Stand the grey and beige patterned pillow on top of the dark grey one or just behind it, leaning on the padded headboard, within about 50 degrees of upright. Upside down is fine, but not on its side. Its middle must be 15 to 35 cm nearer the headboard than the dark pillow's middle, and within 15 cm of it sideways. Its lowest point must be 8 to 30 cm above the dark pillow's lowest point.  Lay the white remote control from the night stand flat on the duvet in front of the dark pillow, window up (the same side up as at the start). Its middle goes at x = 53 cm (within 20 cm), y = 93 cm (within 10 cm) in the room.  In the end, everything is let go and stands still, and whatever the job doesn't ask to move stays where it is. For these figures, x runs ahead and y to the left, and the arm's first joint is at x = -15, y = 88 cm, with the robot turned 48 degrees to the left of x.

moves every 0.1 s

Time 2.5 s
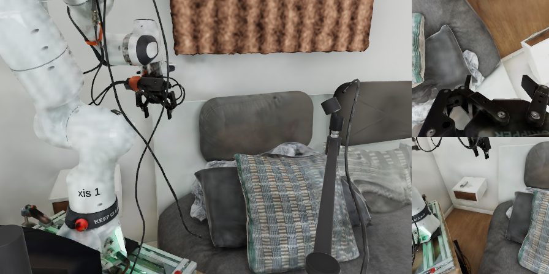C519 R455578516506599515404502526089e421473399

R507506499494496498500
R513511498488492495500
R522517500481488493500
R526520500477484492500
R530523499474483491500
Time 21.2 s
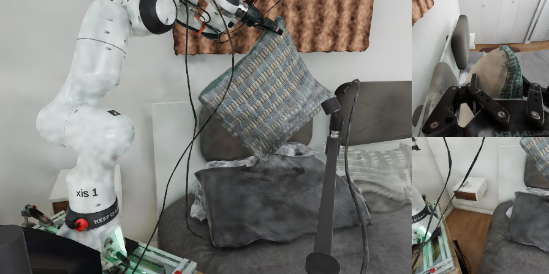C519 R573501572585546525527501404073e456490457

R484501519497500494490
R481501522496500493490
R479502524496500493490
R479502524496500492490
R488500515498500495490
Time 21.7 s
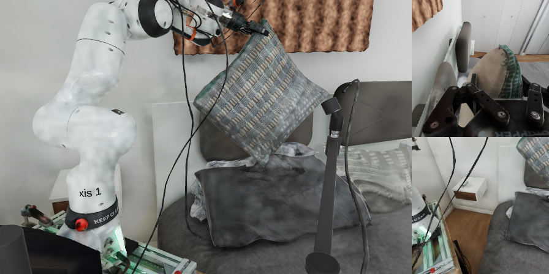C519 R562503583590537523528491404073e452492462

R487500516498500495490
R484500519497499493490
R484500518497500494490
R484499517498500494490
R485499519497499493490
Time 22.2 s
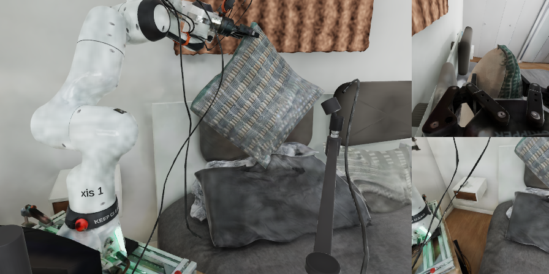C519 R553506592593530522528484405072e449495467

R486500517498499494490
R487499514498500495490
R489498513498499495490
R487500516497499494490
R488500513498500495490
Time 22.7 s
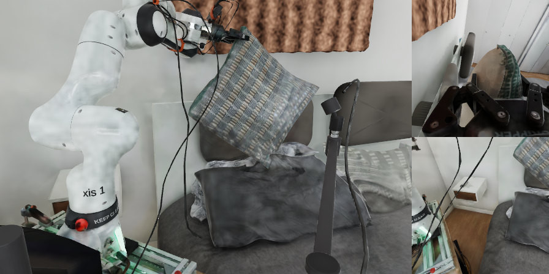C519 R544509599595523523528477407072e446499472

R493497509499500496490
R495497507499499496490
R495497506499499497490
R497496505
R498496504499500498490
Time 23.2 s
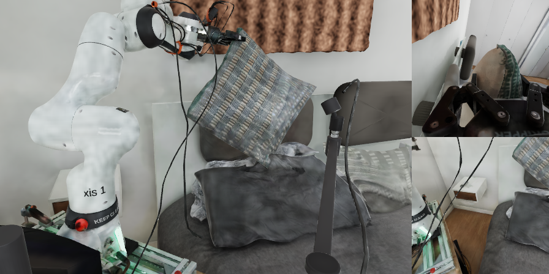C519 R541510602595520524528475407072e444500474

R497497505499500497490
R496498506499500497490
R496497505499500497490
R499496503
R500495501
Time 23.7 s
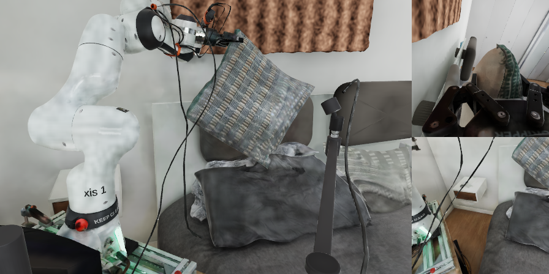C519 R539511604595518524528473408072e444502475

R501494500
R501494500
R501495501
R501495501
R501496500
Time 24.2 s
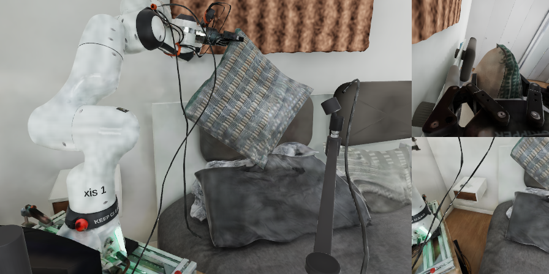C519 R540510604596517524528473408071e444502475

R501498500
hold
hold
hold
hold
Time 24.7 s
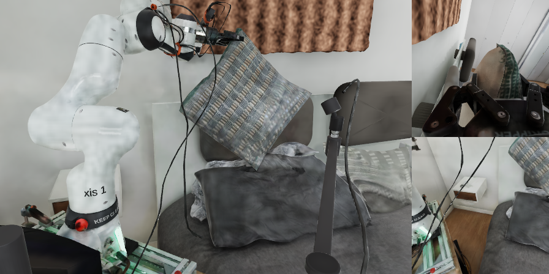C519 R540509604596517523527472408071e444502475

hold
R502497501
R505495501500500501490
R510492501500499502490
R513492502501499503490
R515492503501499503490
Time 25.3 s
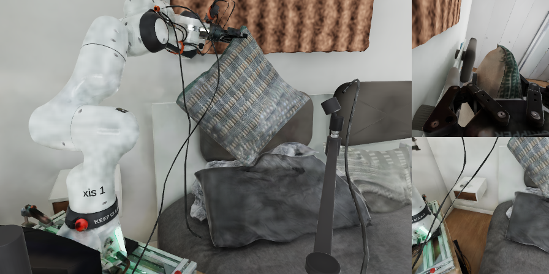C519 R544506605595519524529474408070e447504476

R514494504500499503490
R511496503
R509497502500499502490
R508499502
R507499502501499502490
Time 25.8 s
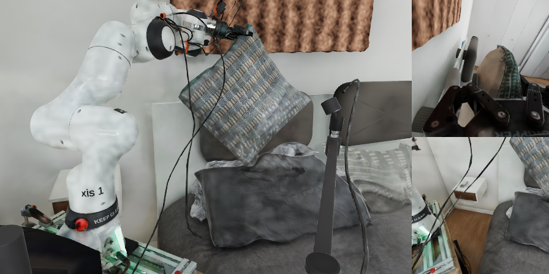C519 R550504606594522525530475408070e451509478

R507498502
R506498502500499502490
R506498501
R506499501500500502490
R503499501
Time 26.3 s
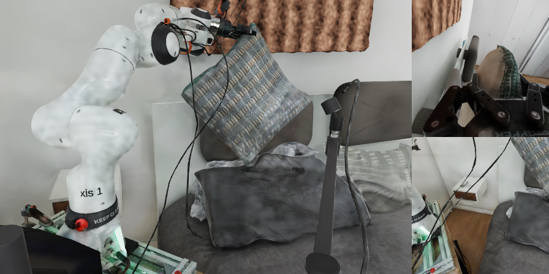C519 R553503606594524526532476408070e454512479

hold
hold
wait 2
R499499499
R499498498501499500490
R499498497501499498490
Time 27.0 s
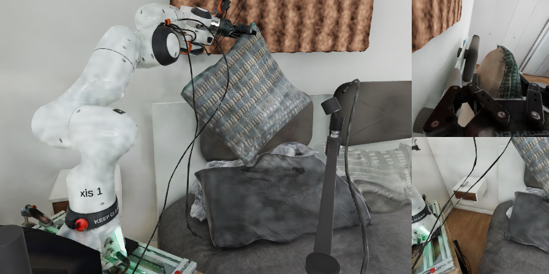C519 R553503606593524527532477408070e454512479

R500497496501499497490
R500498496501500496490
R499498496501499496490
R499499496501499496490
R500500495501499497490
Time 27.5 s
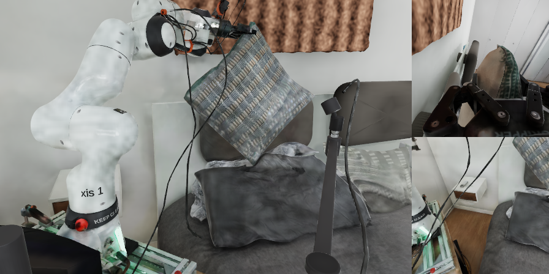C519 R553502604594518528532476408070e451506476

R500499496501500497490
R499500497501500497490
hold
hold
hold
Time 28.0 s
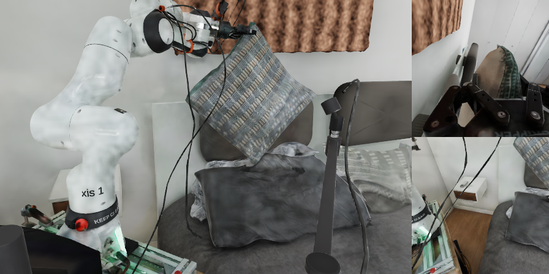C519 R553502603595516528532476408070e450504475

hold
hold
hold
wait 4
R500503500
R500506499
